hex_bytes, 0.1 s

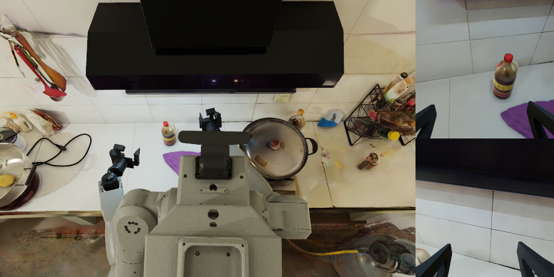R -13 1083 736, -27 22 94, 96 0 28, 65. L -388 1106 545, 17 35 92, 98 1 -19, 89. Camera 1459, -1 88 48, 100 1 0

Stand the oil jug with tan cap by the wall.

7F28AF7E38288087E445280080080080080080002F
